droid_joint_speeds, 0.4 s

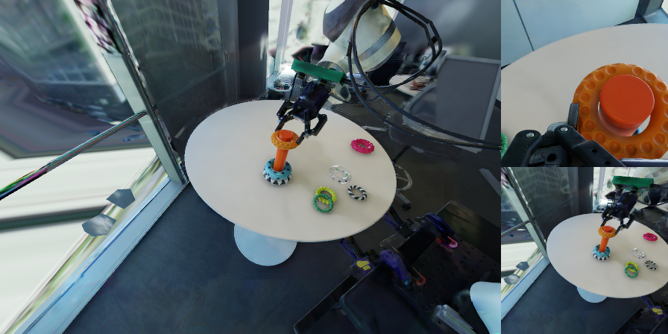R joints 9 25 -6 -105 51 108 53, 580 204 175, -19 69 -70, 97 25 -1, 77. Camera 276 507 469, 60 -35 -72, -48 -88 2

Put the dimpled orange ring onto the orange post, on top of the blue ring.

[0.00, 0.14, 0.01, -0.01, 0.06, 0.09, -0.12, 0.56]
